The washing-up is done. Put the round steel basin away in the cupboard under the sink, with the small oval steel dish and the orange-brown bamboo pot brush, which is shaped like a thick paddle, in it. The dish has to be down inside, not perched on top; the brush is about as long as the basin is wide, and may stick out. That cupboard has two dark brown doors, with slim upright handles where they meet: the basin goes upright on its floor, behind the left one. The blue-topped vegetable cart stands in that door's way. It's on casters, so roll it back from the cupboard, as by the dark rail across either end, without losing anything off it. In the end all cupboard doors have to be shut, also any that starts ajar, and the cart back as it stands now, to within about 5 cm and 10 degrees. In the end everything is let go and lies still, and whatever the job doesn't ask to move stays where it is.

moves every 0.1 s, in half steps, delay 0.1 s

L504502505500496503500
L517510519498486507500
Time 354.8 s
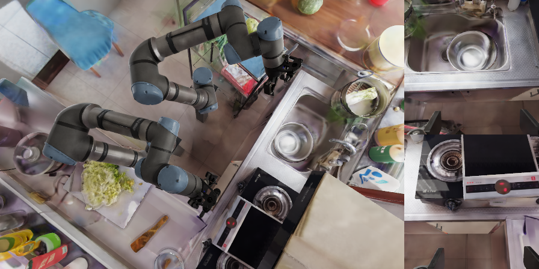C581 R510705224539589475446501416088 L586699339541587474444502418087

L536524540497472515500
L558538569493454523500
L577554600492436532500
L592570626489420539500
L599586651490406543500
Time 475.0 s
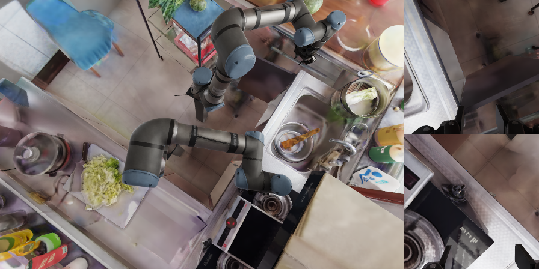C581 R572748237501600501479500598073 L640752404499600500440499580040

R494492492
R494492492
R494494492
R495494494
R495494494
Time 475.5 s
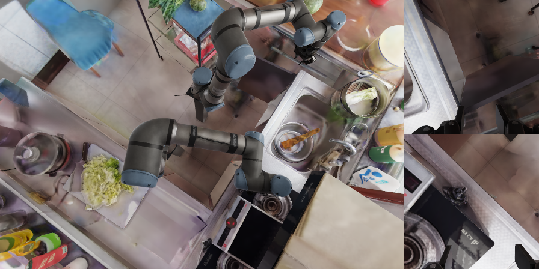C581 R571747236501600501479500598073 L640752404499600500440499580040

R495494494
R492494493
R492494493498502501500
R492494493
R492496493
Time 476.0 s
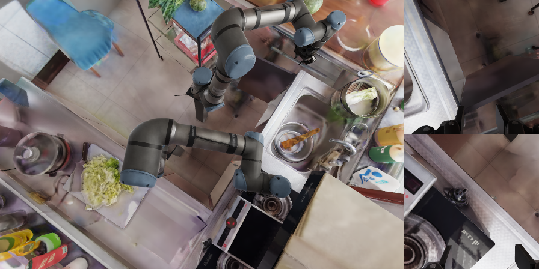C581 R570746235501600500479500598073 L640752404499600500440499580040

R495496494
R496498495
R499498496
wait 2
L509506493498506501500
L536524472493518501500
L573552438487538503500
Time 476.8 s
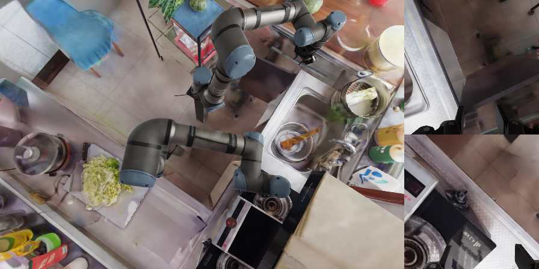C581 R569746235500600500480500598073 L640752404499600500441500581040

L616588395478560502500
L652626347470582503500
L628610368474570502500
L638640332468582502500
L640670298464592500500
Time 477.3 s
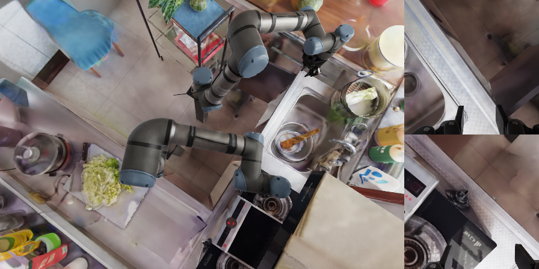C581 R569746235500600500480500598073 L656764389496599490467509594040

L610642332472576499500
L610672299466584499500
L575628348474562500500
L573656317470570498500
L563676294468576497500
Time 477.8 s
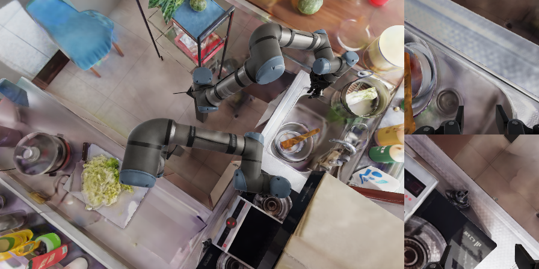C581 R569746235500600500480500598073 L673787362489597477507524597040

L547646332473562498500
L535654323470562498500
L523640340473556498500
L514618368478546497500
L507584404483532498500
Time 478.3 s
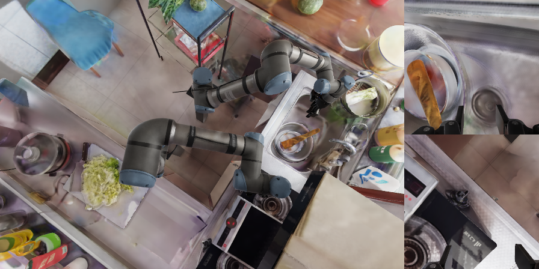C581 R569746235500600500480500598073 L680809336481593467538538585040

L502552440489520499500
L503528468494510499500
L502514483
L501508492
L499504496
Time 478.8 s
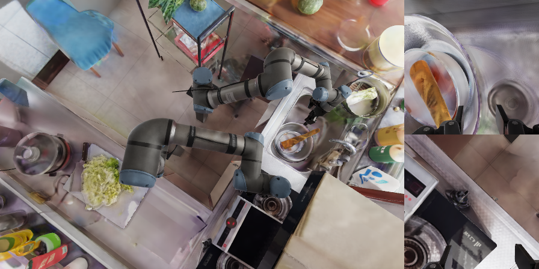C581 R569746235500600500480500598073 L681817327478591464547542578040

L500504497
hold
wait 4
L498510497
L497520492
L494532489
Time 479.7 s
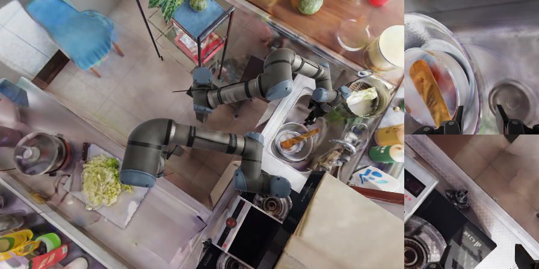C581 R569746235500600500480500598073 L681818326478591464548542577040

L491540485
L489544483
L492542483
L489544483
L489542483
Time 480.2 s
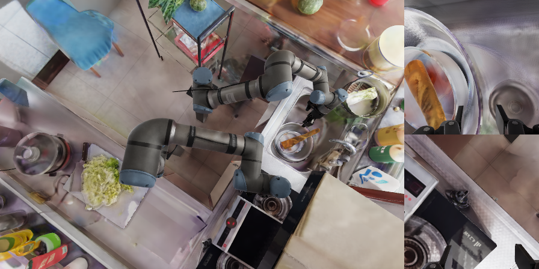C581 R569746235500600500480500598073 L680824324478591464548542577040

L489542483
L489540486
L489538486
L490534487
L490530487
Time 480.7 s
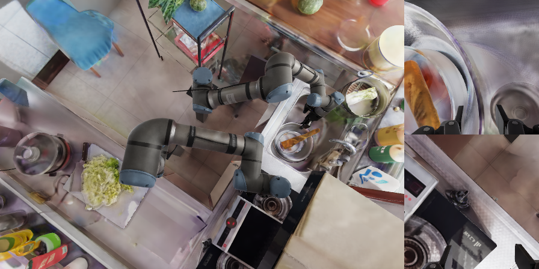C581 R569746235500600500480500598073 L679830322478591464548542577040

L491528489
L494520492
L495514494
L496508495500500500460
L496504498500500500460
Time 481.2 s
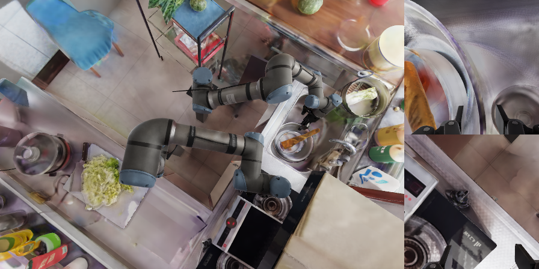C581 R569746235500600500480500598073 L678833320478591464548542577040

L497504500500500500460
hold
L498500501500500500471
L500500500500500500486
L500498500500500500493
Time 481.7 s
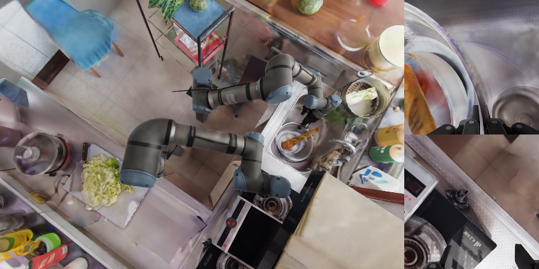C581 R569746235500600500480500598073 L678833320478591464548542577006

L500498500500500500493
L500498500500500500493
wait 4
L503488498
L508476497
L511462494
L517450492
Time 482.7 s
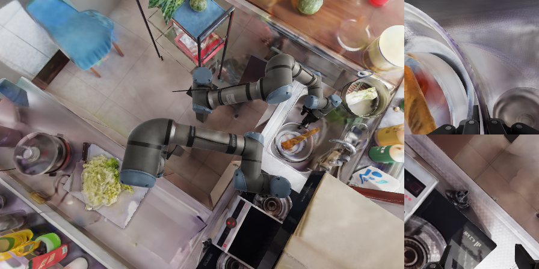C581 R569746235500600500480500598073 L678832320477591464547542577006

L515458493
L511470494
L508480497
L506488498
L506492498
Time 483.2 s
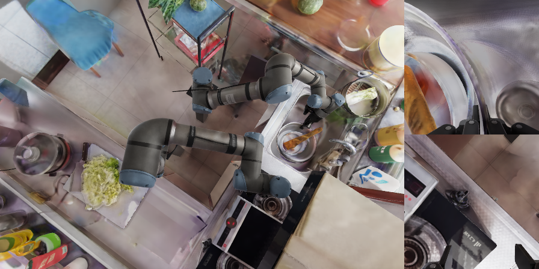C581 R569746235500600500480500598073 L679828319477591465547542577006

L506494498
L504496499
L503496498
hold
hold
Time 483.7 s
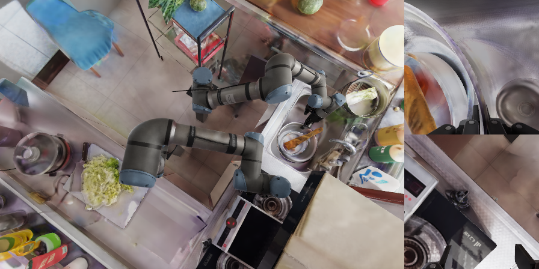C581 R569746235500600500480500598073 L679827319478591464548542577006

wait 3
L497490502500498500493
L494476505500496500493
L485448509499490498493
L477424513499486498493
L468398517498476497493
